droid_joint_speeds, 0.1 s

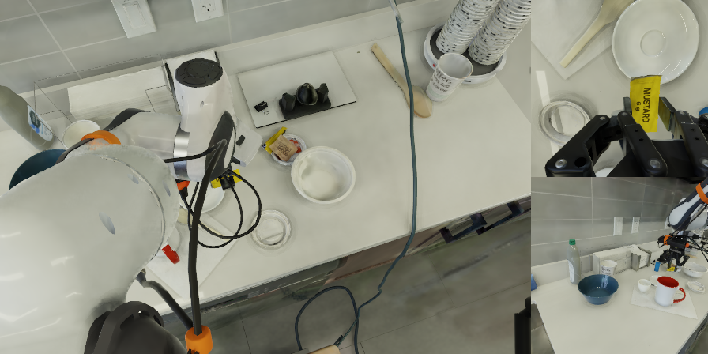R joints 35 11 -53 -130 12 136 65, 497 -160 92, -3 0 -100, 100 0 -3, 33. Camera 134 -143 846, 40 -13 -91, -30 -95 0

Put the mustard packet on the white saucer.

[-0.16, 0.39, 0.42, -0.05, 0.41, 0.32, -0.42, 0.77]
